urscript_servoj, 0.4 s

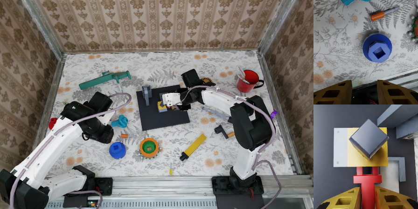R joints 24 105 68 -24 -23 -73, 355 -56 74, 22 54 -81, 92 17 35, 14. L joints -31 63 60 -79 -1 -9, 160 224 163, 11 -4 -99, -32 -95 0, 25. Camera -161 0 965, 50 2 -87, 0 -100 -2
servoj([0.4249, 1.8391, 1.1813, -0.4114, -0.3992, -1.2800]) # right
rq_move(218) # right
servoj([-0.5430, 1.1027, 1.0419, -1.3808, -0.0240, -0.1567]) # left
rq_move(186) # left

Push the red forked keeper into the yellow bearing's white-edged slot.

servoj([0.4618, 1.8543, 1.2064, -0.4065, -0.4013, -1.2501]) # right
rq_move(223) # right
rq_move(188) # left
